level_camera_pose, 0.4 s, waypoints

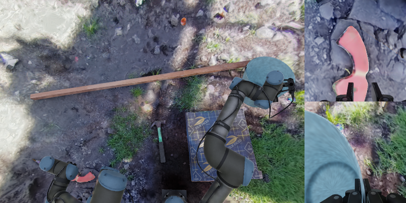R 664 1189 483, 44 90 3, -7 7 -99, 7. L -654 1342 23, 2 98 -19, -10 -19 -98, 28. Camera 1563, -8 93 37, 100 9 0
R666797371544590503493507401007 L336835256502598481490481402028

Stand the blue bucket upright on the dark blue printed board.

R643789346546589503493507400000 L340845254493598483486483403088
